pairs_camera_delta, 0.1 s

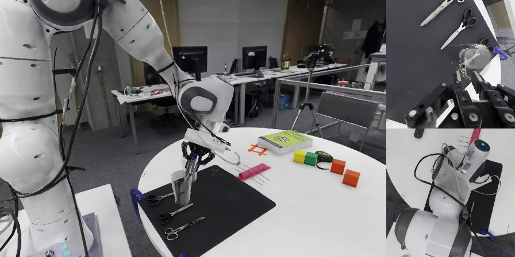R -6 148 808, -31 88 35, -94 -35 4, 24. Camera 579, -3 -93 -37

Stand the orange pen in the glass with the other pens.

position x=-3 y=+13 z=+7 rotation rx=-0.1 ry=+1.6 rz=-1.3 grip=+1
